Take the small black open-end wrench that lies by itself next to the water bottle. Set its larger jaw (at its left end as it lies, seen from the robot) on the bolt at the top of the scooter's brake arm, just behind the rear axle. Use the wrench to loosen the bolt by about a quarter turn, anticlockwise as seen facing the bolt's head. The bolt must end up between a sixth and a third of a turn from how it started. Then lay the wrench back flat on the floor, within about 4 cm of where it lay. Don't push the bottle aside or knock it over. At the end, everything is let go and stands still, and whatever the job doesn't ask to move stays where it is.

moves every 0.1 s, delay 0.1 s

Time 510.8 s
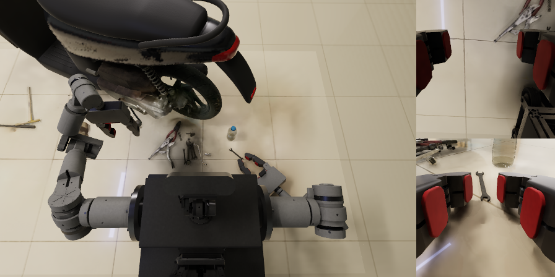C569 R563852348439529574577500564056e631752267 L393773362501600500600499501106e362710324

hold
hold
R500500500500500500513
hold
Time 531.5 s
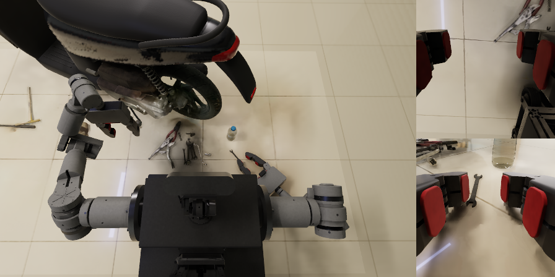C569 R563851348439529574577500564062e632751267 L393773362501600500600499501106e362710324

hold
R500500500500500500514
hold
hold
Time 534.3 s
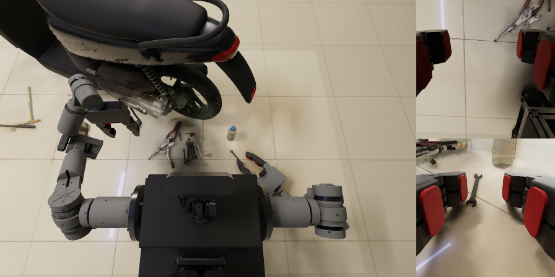C569 R563851348439529574577500564056e632751267 L393773362501600500600499501106e362710324

R499500500500500500513
hold
hold
R500500500500500500514
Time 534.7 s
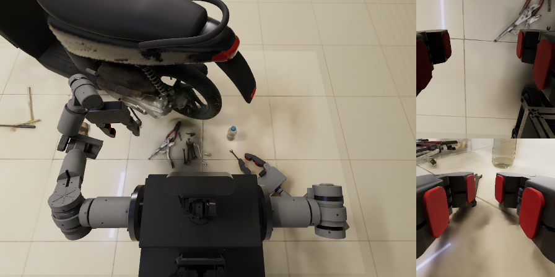C569 R563851348439529574577500564054e632751267 L393773362501600500600499501106e362710324

hold
R500500500500500500505
R500500500500500500513
hold
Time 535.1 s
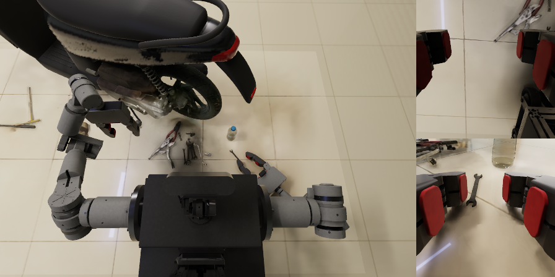C569 R563851348439529574577500564058e632751267 L393773362501600500600499501106e362710324

R500500500500500500511
hold
hold
R500500500500500500514
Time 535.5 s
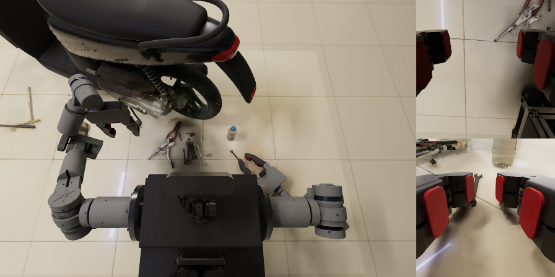C569 R563851348439529574577500564055e632751267 L393773362501600500600499501106e362710324

hold
hold
R500500500500500500516
hold
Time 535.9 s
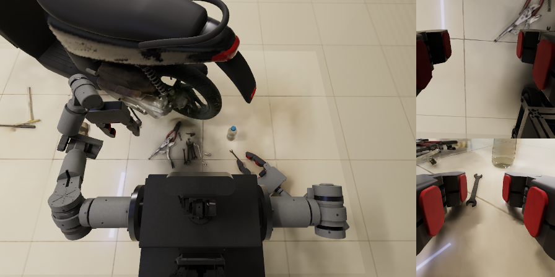C569 R563851348439529574577500564060e632751267 L393773362501600500600499501106e362710324

R500500500500500500508
R500500500500500500506
hold
R500500500500500500514
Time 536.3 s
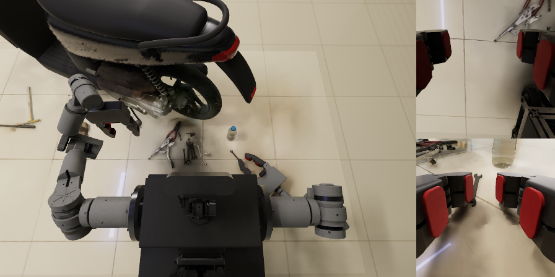C569 R563851348439529574577500564055e632751267 L393773362501600500600499501106e362710324

hold
hold
R500500500500500500516
hold
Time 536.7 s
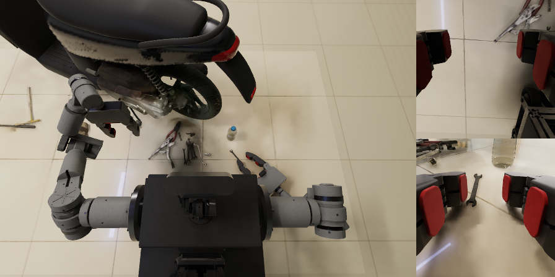C569 R563851348439529574577500564062e632751267 L393773362501600500600499501106e362710324

R500500500500500500506
R500500500500500500512
hold
R499497496501503500513
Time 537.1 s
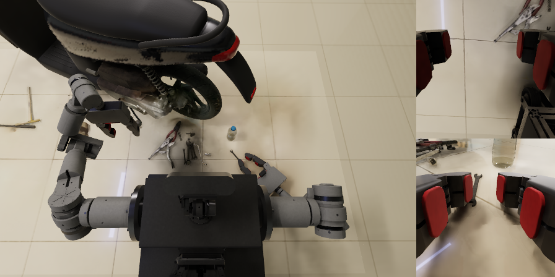C569 R563851348439529574577500564056e632751267 L393773362501600500600499501106e362710324

R497494492501506500500
R497497491500506500500
R499500492500505501515
R499501494500505501500
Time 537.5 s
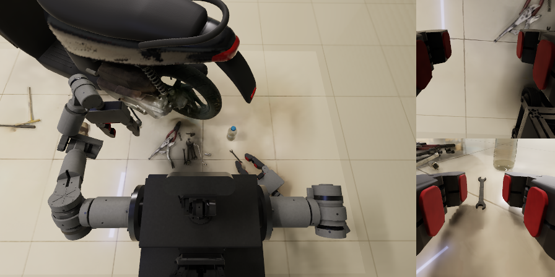C569 R561850345443528578581500559063e632751264 L393773362501600500600499501106e362710324

R499500494500504500506
R498500495501503500513
R498501496501503500500
R499502498500502500511
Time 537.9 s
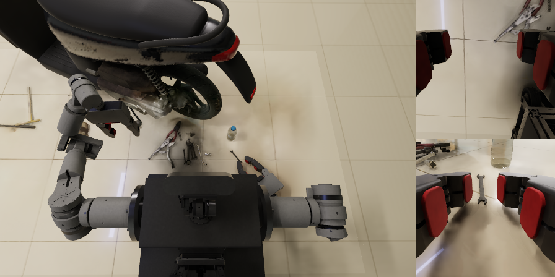C569 R562850343448527581584500554057e630753260 L393773362501600500600499501106e362710324

R499503499
R500503500
R500503500500500500515
R500502500
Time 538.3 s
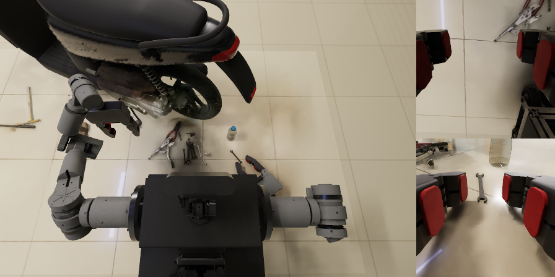C569 R562851343449527582585499553063e628754259 L393773362501600500600499501106e362710324

R500502500
R500503500500500500515
R500503500
R499503500500500500508
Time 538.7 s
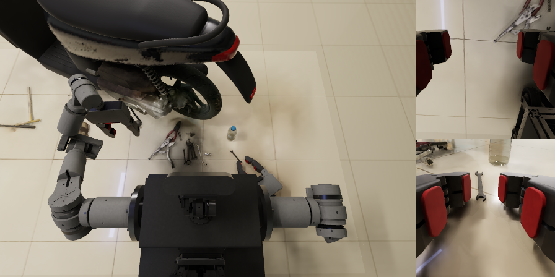C569 R562852343449527582585499553056e626754258 L393773362501600500600499501106e362710324

R499503500500500500506
R500503500
R500502499500500500514
R499502499
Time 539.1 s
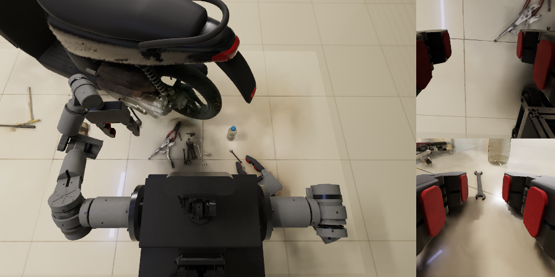C569 R562853343449527582585500553060e624755258 L393773362501600500600499501106e362710324

R500502500500500500506
hold
hold
hold
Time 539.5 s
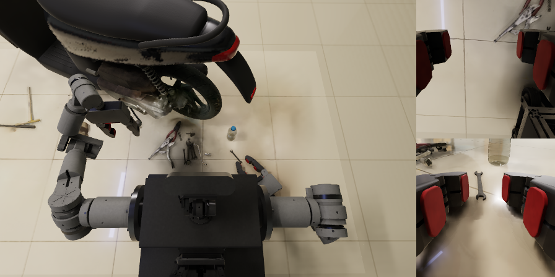C569 R562853343449526582585500552062e622756257 L393773362501600500600499501106e362710324

hold
R500501499500500500507
hold
R500501500500500499511
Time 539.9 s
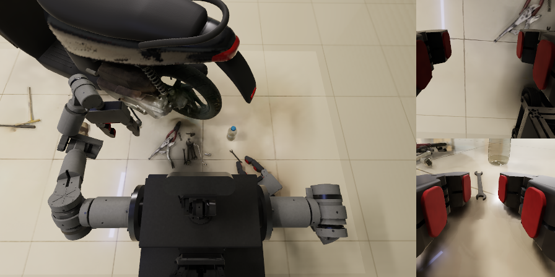C569 R562853343449526582585500552057e622756257 L393773362501600500600499501106e362710324

hold
R500501500500499500507
hold
R500500500500500499508
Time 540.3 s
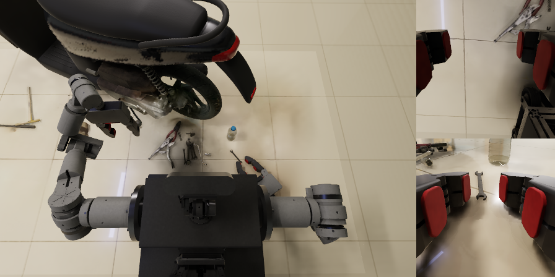C569 R562853343449526582585501553059e622756257 L393773362501600500600499501106e362710324

hold
R500500500500500500505
hold
hold
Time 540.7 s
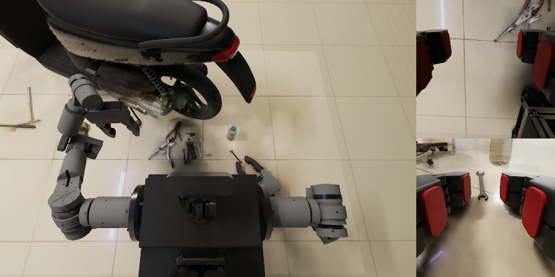C569 R561853343449526582585500553059e623756257 L393773362501600500600499501106e362710324

hold
hold
R500501500500500500505
hold
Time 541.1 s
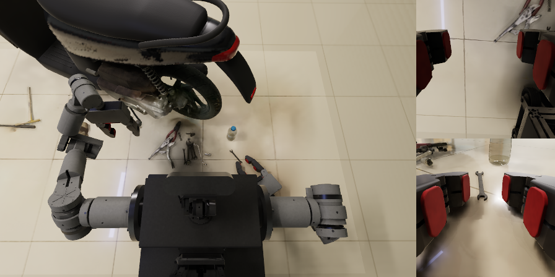C569 R561853343449526582585501552059e622756257 L393773362501600500600499501106e362710324

R500500500500500500508
hold
R500501500500500499507
hold
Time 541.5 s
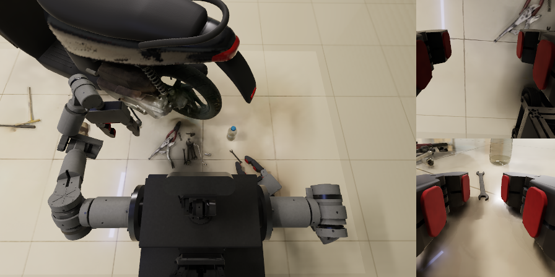C569 R561853343449526582585501552061e622756257 L393773362501600500600499501106e362710324

hold
hold
R501501500500500500506
hold
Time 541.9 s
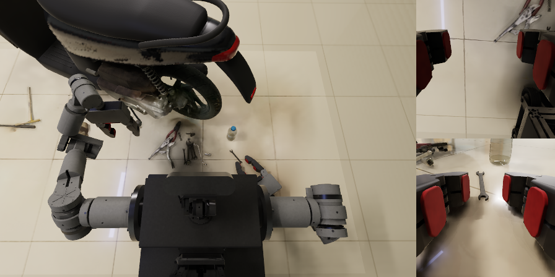C569 R561853343449526582585501553057e622756257 L393773362501600500600499501106e362710324

R500500499500499500512
hold
hold
hold
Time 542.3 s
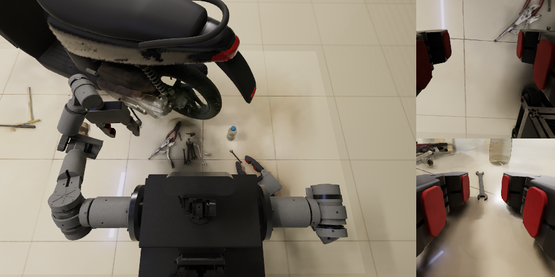C569 R561853343449526582585501553059e622756257 L393773362501600500600499501106e362710324

R499500500500500500507
hold
R500500500500500500506
hold
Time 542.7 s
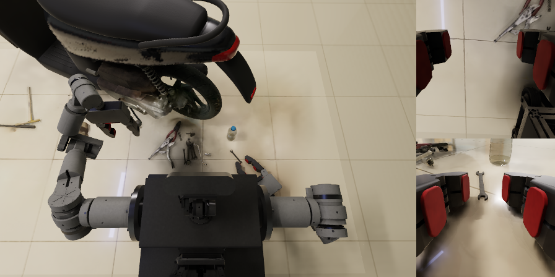C569 R561853343449526582585501553058e622756257 L393773362501600500600499501106e362710324

R500500500500500500505
hold
hold
hold
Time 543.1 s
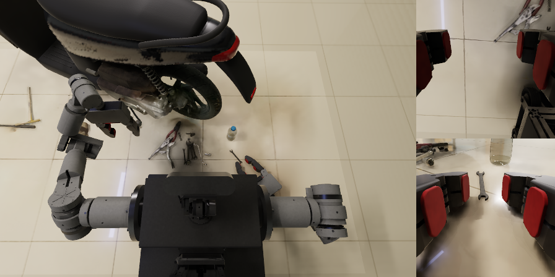C569 R561853343449526582585501553060e622756257 L393773362501600500600499501106e362710324

hold
hold
hold
R500501500500500500506
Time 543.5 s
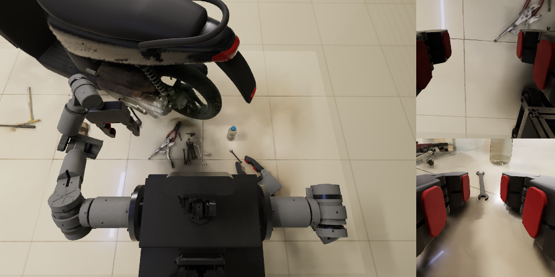C569 R561853343449526582585501553060e622756257 L393773362501600500600499501106e362710324

hold
R500500500500500499507
hold
R501501500500500500505
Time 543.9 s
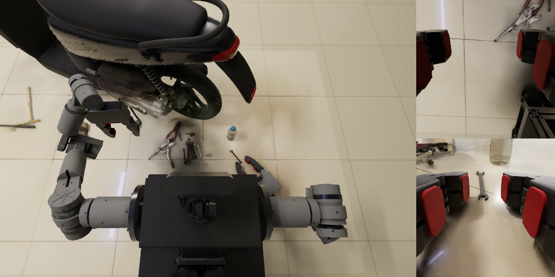C569 R561853343449526582585501553061e622756257 L393773362501600500600499501106e362710324

hold
hold
hold
hold
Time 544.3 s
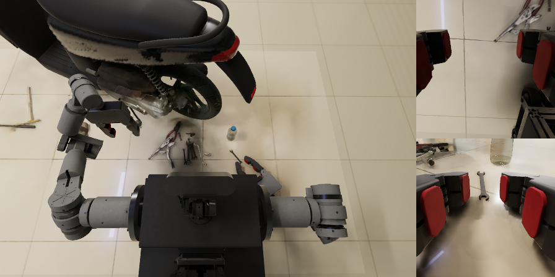C569 R561853343449526582585501553059e622756257 L393773362501600500600499501106e362710324

hold
R500500500500500500505
hold
hold
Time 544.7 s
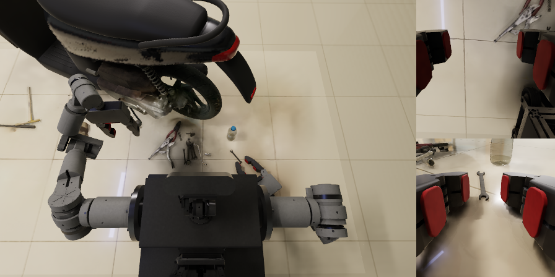C569 R561853343449526582585501553061e622756257 L393773362501600500600499501106e362710324

hold
hold
hold
hold
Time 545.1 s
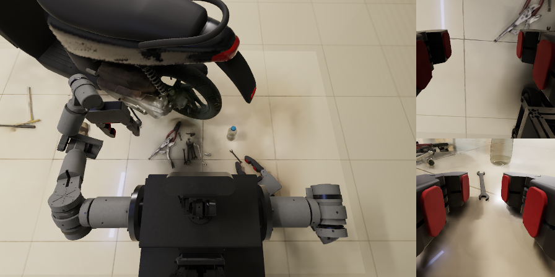C569 R561853343449526582585501553060e622756257 L393773362501600500600499501106e362710324

R500500500500500500505
hold
hold
hold
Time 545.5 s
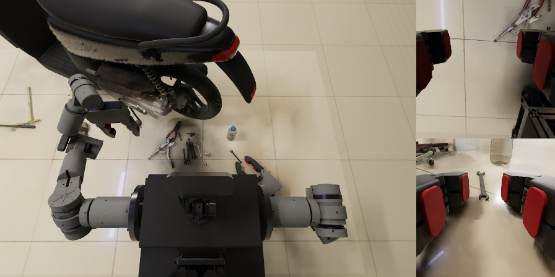C569 R561853343449526582585501553061e622756257 L393773362501600500600499501106e362710324

hold
R500500499500500500507
R501500499
hold
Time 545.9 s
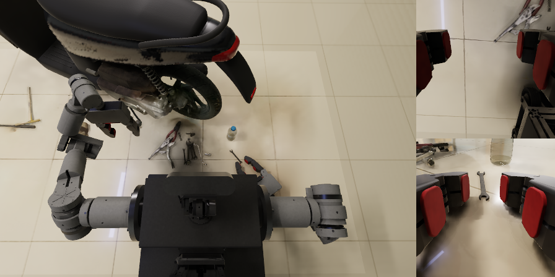C569 R561853343449526582585501553060e622756257 L393773362501600500600499501106e362710324

R501500499500500500505
R500501498
R499501499
hold
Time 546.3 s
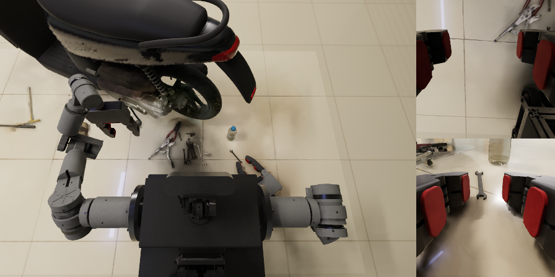C569 R562853343449526582585501553059e622756257 L393773362501600500600499501106e362710324

R500501499500500500509
hold
R500500500500500500505
hold
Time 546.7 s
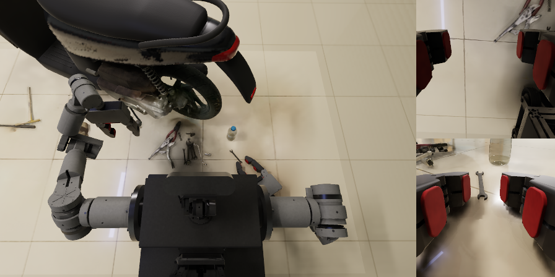C569 R562853343449526582585501553059e621756256 L393773362501600500600499501106e362710324

hold
R500501499500500500506
hold
Re504499501
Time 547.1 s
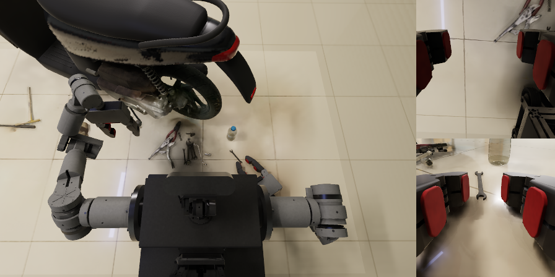C569 R562853343449526582585501553059e621756257 L393773362501600500600499501106e362710324

Re505499502
hold
R500500500499500500505
hold
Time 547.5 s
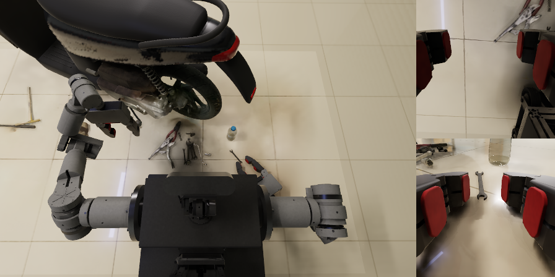C569 R562853343449526582585501552061e621756257 L393773362501600500600499501106e362710324

Re499500497
Re496501495
R499502498
hold
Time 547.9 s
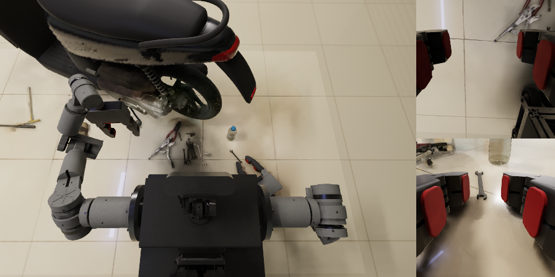C569 R562853343449526582585501553061e623756257 L393773362501600500600499501106e362710324

hold
hold
hold
R500500499500500500460
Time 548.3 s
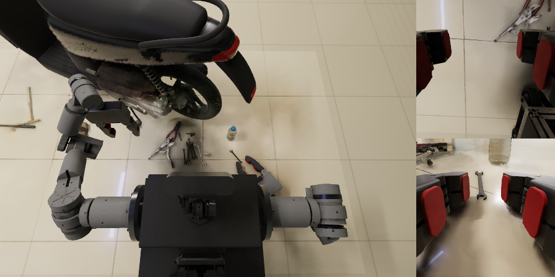C569 R562853343449526582585501553061e622756257 L393773362501600500600499501106e362710324

R500501499500500500460
R501501500500500500495
R500500500500500500481
R500501500
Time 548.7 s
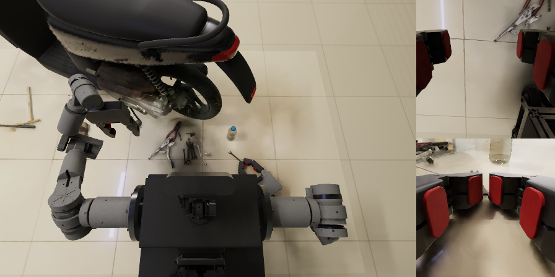C569 R561853343449527582585500553004e622756256 L393773362501600500600499501106e362710324

hold
hold
R499500500
hold
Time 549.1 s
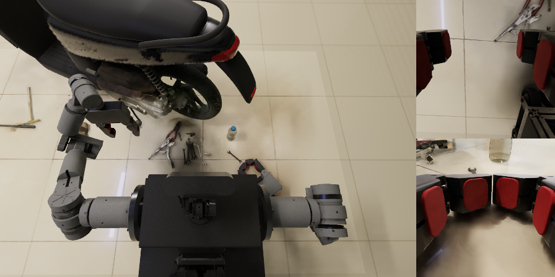C569 R562854343449527582585500553001e622756256 L393773362501600500600499501106e362710324

hold
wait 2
R500494500
R500488500
R502487501
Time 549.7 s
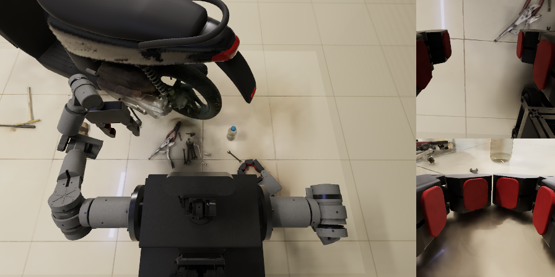C569 R561853341449527581585501553001e624755257 L393773362501600500600499501106e362710324

R503488502
R500493502500500499540
R497498503500500500540
R496500503500500500540
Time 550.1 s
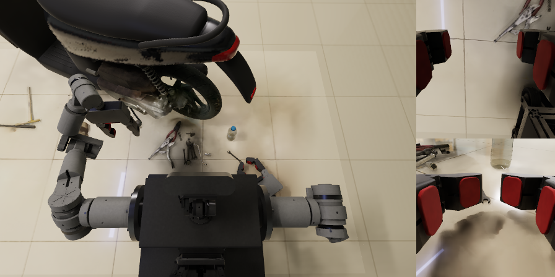C569 R561849342449528581585500553025e632752259 L393773362501600500600499501106e362710324

R496500502500500500516
R497499503500500500528
R497499503
R498500502500500500515
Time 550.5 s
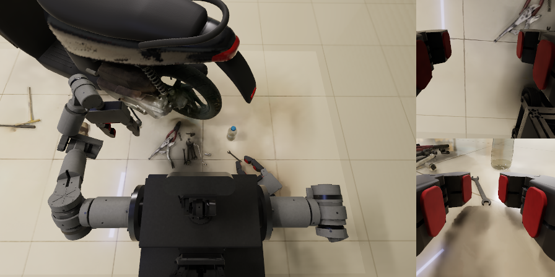C569 R560849343449528581585501553057e632752260 L393773362501600500600499501106e362710324

R498500502
R498500502500500500506
R499501501500500500509
R500502500
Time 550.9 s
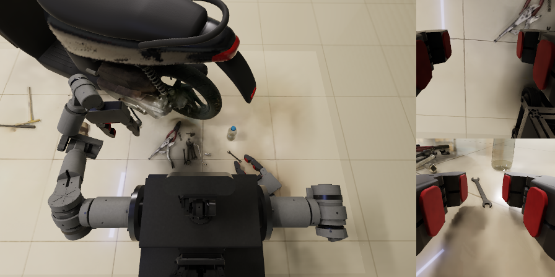C569 R559849344449528581585501553057e631752260 L393773362501600500600499501106e362710324

R500503500500500499511
R499503500
R500503500
R500503500500500500514
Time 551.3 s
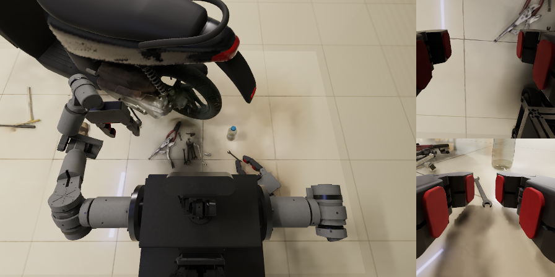C569 R559850344449528581585500553054e630752260 L393773362501600500600499501106e362710324

R500503500
R500503500
R500502500500500500517
hold
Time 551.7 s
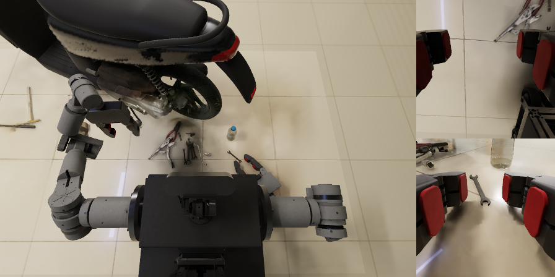C569 R559851345449528582585499553060e629753260 L393773362501600500600499501106e362710324

R500500500500500500508
R500500500500500500507
hold
R500500500500500500513
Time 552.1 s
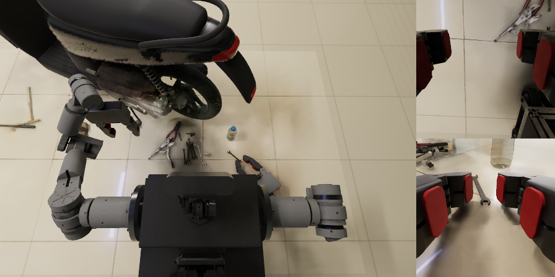C569 R559851345449528582585499553056e629753260 L393773362501600500600499501106e362710324

hold
hold
R500500500500500500514
hold
